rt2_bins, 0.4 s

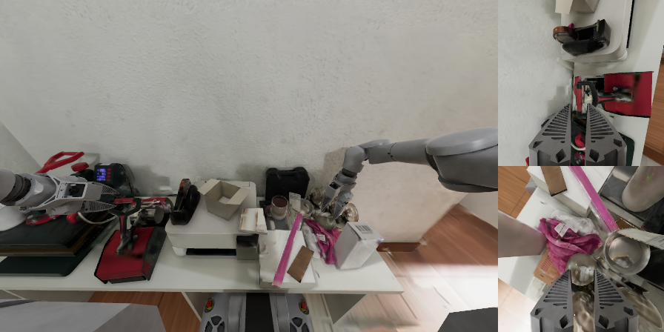R 401 -366 82, -6 10 -99, 85 53 0, 54. L 267 527 313, 64 5 -77, -77 -5 -64, 36. Base. Camera -116 25 703, 84 2 -54, 1 -100 -1

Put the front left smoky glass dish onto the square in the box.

0 128 128 121 128 128 128 141 128 128 128 128 128 128 176 128 128 128
